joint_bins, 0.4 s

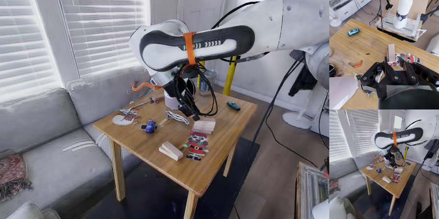R joints 18 33 -8 -68 -6 64 -15, 538 76 78, -55 -26 -79, -42 91 -1, 46. Camera 339 587 433, 47 -71 -53, -83 -56 1

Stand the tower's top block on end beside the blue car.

128 123 128 115 128 136 129 133
